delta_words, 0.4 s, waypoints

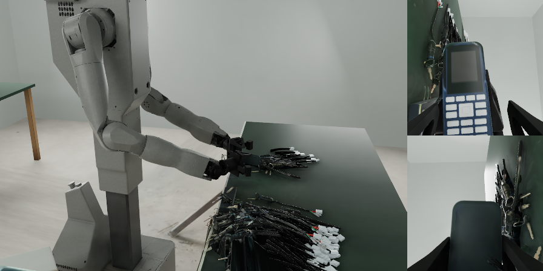R 205 759 1765, 81 2 59, -3 100 0, 49. L 177 749 1799, 41 0 -91, 0 -100 0, 71. Camera 881, 0 34 94, 100 0 0

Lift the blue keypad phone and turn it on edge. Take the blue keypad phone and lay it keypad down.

R right 14 down 8 away 1 tipnear 12 ccw 2 tipleft 3 close 43 L left 1 up 2 away 40 tipaway 3 cw 7 tipright 6 open 2
